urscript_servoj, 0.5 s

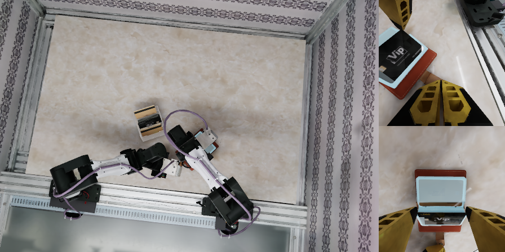R joints 41 91 52 -49 15 82, 220 -163 43, 20 -18 -96, -64 -76 1, 84. L joints -59 105 44 11 25 28, 132 -81 17, -9 -70 -71, -99 14 -1, 0. Camera 55 -150 1451, 18 2 -98, 11 -99 0
servoj([0.7207, 1.5855, 0.9026, -0.8532, 0.2611, 1.4251]) # right
rq_move(24) # right
servoj([-1.0268, 1.8359, 0.7692, 0.1853, 0.4436, 0.4862]) # left
rq_move(255) # left

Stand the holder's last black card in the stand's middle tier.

servoj([0.5221, 1.6336, 0.9793, -0.8973, 0.0717, 1.2206]) # right
rq_move(39) # right
servoj([-1.0293, 1.8790, 0.7592, 0.1795, 0.4196, 0.4914]) # left
